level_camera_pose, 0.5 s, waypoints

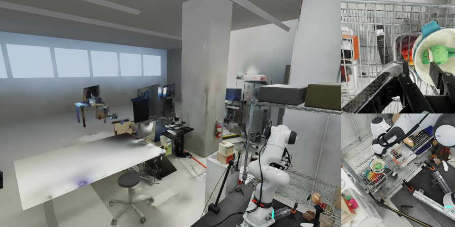R 1058 990 1548, -4 100 2, -71 -4 71, 32. Camera 1085, 0 24 97, 100 0 0
R765747637496600502429496571032

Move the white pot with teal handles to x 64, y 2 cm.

R765767640496600504431494572033
